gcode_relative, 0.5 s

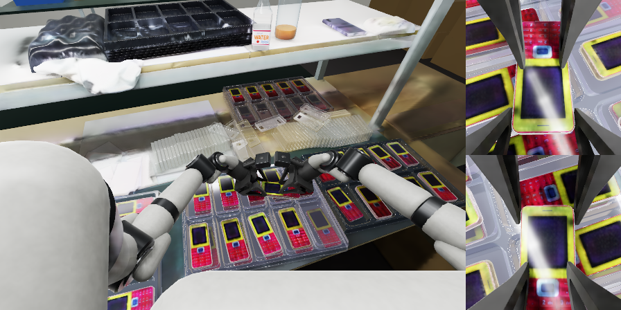R 502 -98 67, 6 57 -82, 99 -11 -1, 34. L 508 -39 57, -10 -76 -64, -99 14 -1, 54. Base. Camera 65 59 660, 70 0 -72, 0 -100 0

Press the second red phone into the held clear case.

T1 G91 G1 X-0.2 Y-0.5 Z-0.3 A-0.2 B0.3 C-0.4 S34.3
T2 G91 G1 X0.0 Y0.0 Z0.0 A0.0 B0.0 C0.0 S47.2
